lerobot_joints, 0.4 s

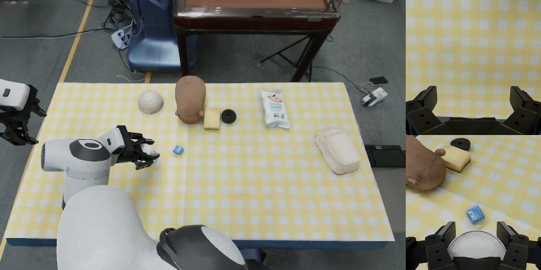R joints 66 40 -20 -94 -29 108 85, 497 115 131, 28 -65 -70, -91 -40 1, 50. L joints -26 5 47 -118 -5 122 69, 527 436 271, 0 0 -100, -100 1 0, 85. Camera 228 -60 867, 40 -1 -92, -3 -100 0
{"right_j1.pos": 66.5, "right_j2.pos": 39.7, "right_j3.pos": -19.5, "right_j4.pos": -93.7, "right_j5.pos": -29.5, "right_j6.pos": 107.8, "right_j7.pos": 84.8, "right_grip.pos": 59, "left_j1.pos": -26.1, "left_j2.pos": 5.1, "left_j3.pos": 46.9, "left_j4.pos": -118.5, "left_j5.pos": -4.5, "left_j6.pos": 121.8, "left_j7.pos": 68.6, "left_grip.pos": 100}

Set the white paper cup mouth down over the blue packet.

{"right_j1.pos": 64.0, "right_j2.pos": 36.7, "right_j3.pos": -21.0, "right_j4.pos": -99.7, "right_j5.pos": -32.1, "right_j6.pos": 112.8, "right_j7.pos": 84.1, "right_grip.pos": 59, "left_j1.pos": -26.0, "left_j2.pos": 5.1, "left_j3.pos": 46.8, "left_j4.pos": -118.5, "left_j5.pos": -4.5, "left_j6.pos": 121.8, "left_j7.pos": 68.6, "left_grip.pos": 100}
